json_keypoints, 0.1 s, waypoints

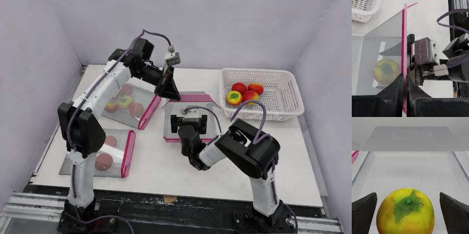R 390 -56 79, 99 -1 -14, -1 -100 1, 88. L 377 -16 242, -15 -90 -42, -94 1 33, 3. Camera -129 -27 838, 57 3 -82, 1 -100 -3
{"right": {"points": [271.3, -55.4, 95.4, 390.5, -2.4, 77.7, 389.8, -110.5, 79.3]}, "left": {"points": [395.8, 91.6, 291.8, 366.5, -15.9, 245.7, 388.5, -16.0, 238.0]}}

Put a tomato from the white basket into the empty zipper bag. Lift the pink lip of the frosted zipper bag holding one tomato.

{"right": {"points": [242.3, -56.2, 125.8, 359.1, -3.7, 95.8, 358.1, -111.6, 97.2]}, "left": {"points": [395.0, 91.7, 292.0, 368.1, -15.9, 245.2, 387.1, -16.0, 238.8]}}
